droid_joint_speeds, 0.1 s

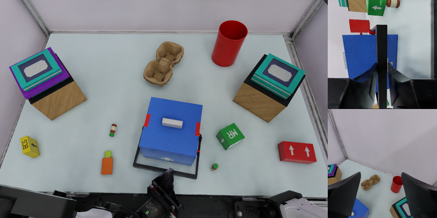R joints 17 71 119 -42 -7 -2, 273 -197 595, 90 41 12, 41 -91 6, 88. L joints -100 102 20 55 -51 57, 98 -13 65, 68 -69 -27, -32 6 -94, 21. Camera 0 -2 707, 45 2 -89, 2 -100 -1

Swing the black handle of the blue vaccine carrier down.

[0.00, 0.00, 0.00, 0.00, 0.00, 0.00, 0.00, 0.04, 0.01, -0.02, -0.02, 0.02, -0.02, 0.31]
